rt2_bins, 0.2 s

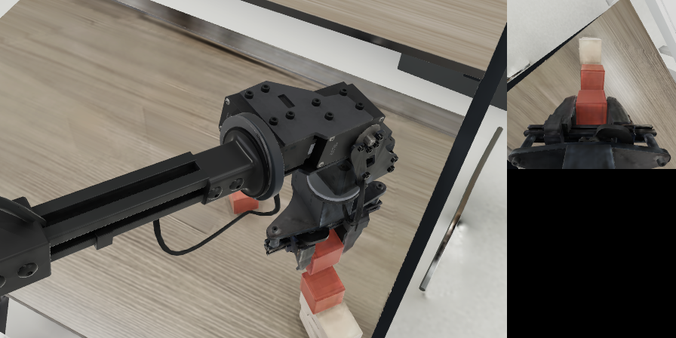R 250 -126 145, -2 1 -100, -81 58 2, 28. Camera 14 -193 601, 50 27 -82, 48 -88 0

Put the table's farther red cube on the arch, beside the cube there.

0 119 115 128 128 128 127 165
